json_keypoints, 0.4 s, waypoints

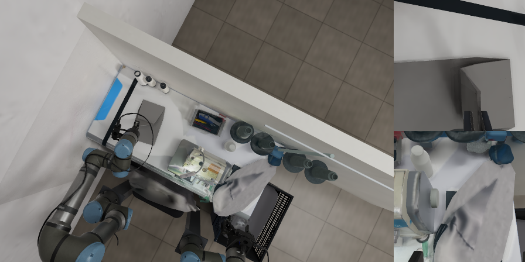R 374 -368 574, 48 -1 -88, -1 -100 1, 88. L 533 320 350, 34 25 -91, 93 7 36, 8. Camera 621 -26 1615, 4 2 -100, 46 -89 0
{"right": {"points": [317.2, -366.5, 679.7, 375.2, -314.2, 573.9, 373.8, -421.7, 574.7]}, "left": {"points": [492.7, 289.9, 458.4, 546.6, 320.8, 354.7, 520.1, 318.9, 344.3]}}

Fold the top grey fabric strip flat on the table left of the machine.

{"left": {"points": [404.0, 281.6, 396.5, 455.6, 309.9, 291.4, 436.9, 309.5, 284.0]}}
